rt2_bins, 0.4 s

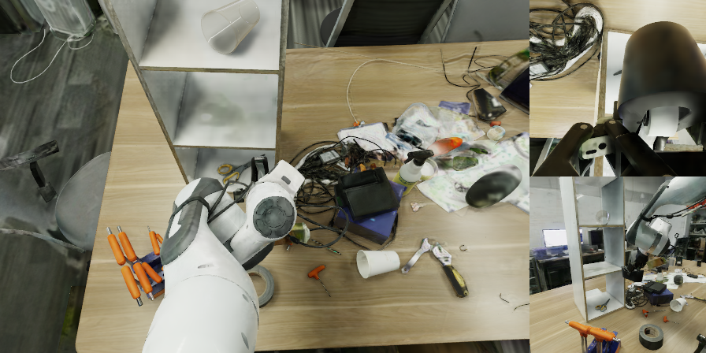R 614 -55 331, 54 7 -84, -11 99 1, 59. Camera 225 -68 1155, 46 1 -89, 1 -100 0

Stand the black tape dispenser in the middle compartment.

0 137 137 149 128 128 111 201
